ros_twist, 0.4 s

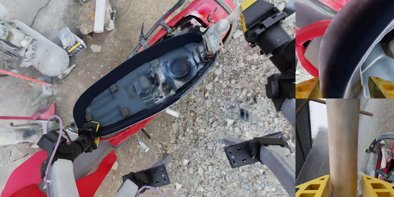R 384 -281 902, 99 16 4, 8 -23 -97, 31. L 258 355 700, 41 -10 -90, 79 -46 41, 50. Camera 134 -58 1317, 27 22 -94, -29 -91 -30

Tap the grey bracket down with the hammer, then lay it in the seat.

right_twist: {linear: {x: 0.005, y: 0.102, z: 0.000}, angular: {x: -0.71, y: -0.02, z: 0.22}}
right_gripper: {position: 0.000}
left_twist: {linear: {x: 0.000, y: 0.000, z: 0.000}, angular: {x: 0.00, y: 0.00, z: 0.00}}
left_gripper: {position: 0.010}
